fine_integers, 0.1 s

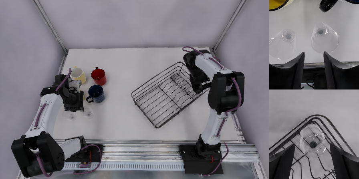R 345 -334 95, -9 -56 -82, -99 2 10, 70. L 203 337 109, 28 -4 -96, 1 -100 5, 36. Camera -113 13 858, 50 3 -86, 1 -100 -3
34505,-33355,9473,18587,-18297,4687,7016,20281,33665,10888,30652,216,4404,3633

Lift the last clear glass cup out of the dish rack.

34504,-33355,9473,18590,-18294,4686,6986,20513,33678,12054,30622,194,4738,3556
